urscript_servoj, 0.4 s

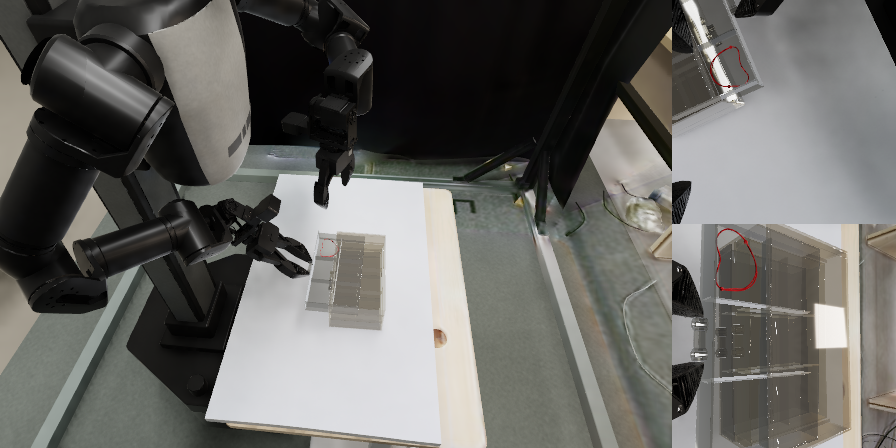R joints 33 -23 45 -114 -18 10 -48, 205 -60 89, 74 1 -68, 1 -100 0, 35. L joints -56 41 -83 -117 -37 -39 -86, 263 75 202, 0 0 -100, 43 90 0, 92. Camera 331 -637 908, -6 66 -75, 100 9 0
servoj([0.5789, -0.3943, 0.7875, -1.9931, -0.3197, 0.1679, -0.8459]) # right
rq_move(159) # right
servoj([-0.9853, 0.7206, -1.4421, -2.0351, -0.6532, -0.6757, -1.4965]) # left
rq_move(0) # left

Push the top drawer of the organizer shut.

servoj([0.5424, -0.3813, 0.7696, -1.9981, -0.3435, 0.2069, -0.8363]) # right
rq_move(178) # right
rq_move(1) # left
